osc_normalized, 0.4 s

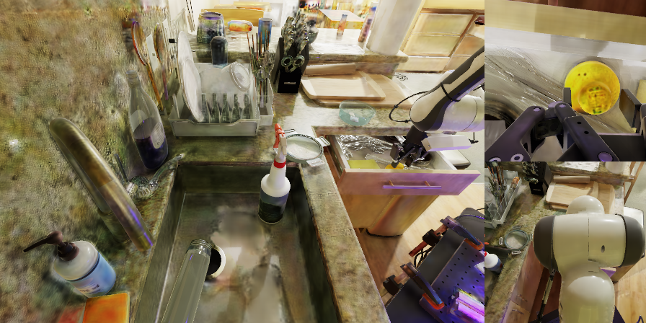R 407 -240 80, 0 0 -100, 50 87 0, 53. Camera 255 618 665, 58 -44 -68, -59 -81 3

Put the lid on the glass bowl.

[0.004, 0.004, 0.161, 0.001, 0.000, -0.004, -0.20]
